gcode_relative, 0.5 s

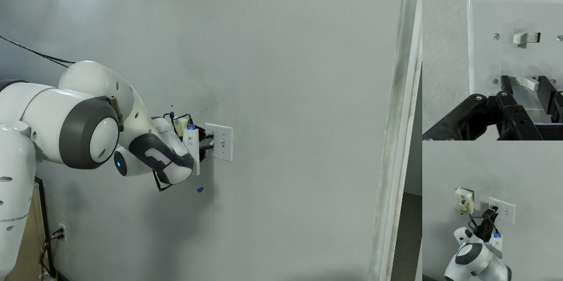R 795 198 487, 100 -6 -1, -1 0 -100, 32. Camera -93 -524 770, 76 61 -24, 63 -78 1

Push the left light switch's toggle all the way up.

G91 G1 X-0.8 Y-0.3 Z10.2 A0.0 B-0.2 C0.0 S31.8
